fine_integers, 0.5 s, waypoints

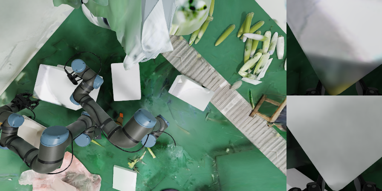R 467 229 426, -22 26 -94, 80 60 -2, 48. L 319 606 424, 31 -28 -91, -76 -65 -6, 52. Camera 452 -213 1565, -10 0 -99, 1 -100 0
46703,22929,42628,-12695,-25163,-1986,4823,31934,60640,42400,26754,-12550,6154,5151

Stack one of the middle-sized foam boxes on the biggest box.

46645,23319,42403,-12577,-25147,-2109,3901,32121,60584,41914,26725,-12513,6236,4326
